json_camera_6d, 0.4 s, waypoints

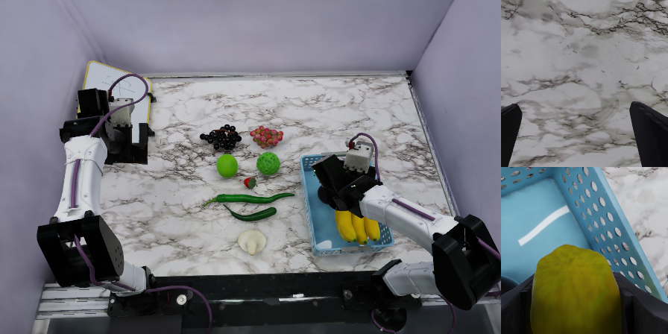R 300 52 972, 50 -29 81, 86 21 -46, 54. L -325 -21 918, 0 4 100, 100 0 0, 89. Camera 964, 0 -49 -87
{"right": {"position": [0.300, 0.052, 0.972], "rotation": [0.041, -0.933, -0.358, 0.864, 0.213, -0.456], "gripper": 0.054}, "left": {"position": [-0.325, -0.021, 0.918], "rotation": [-0.001, -0.999, 0.040, 1.000, -0.001, -0.001], "gripper": 0.089}}

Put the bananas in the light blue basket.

{"right": {"position": [0.309, 0.056, 0.976], "rotation": [-0.016, -0.937, -0.350, 0.828, 0.184, -0.530], "gripper": 0.013}, "left": {"position": [-0.325, -0.021, 0.918], "rotation": [-0.001, -0.999, 0.040, 1.000, -0.001, -0.002], "gripper": 0.089}}
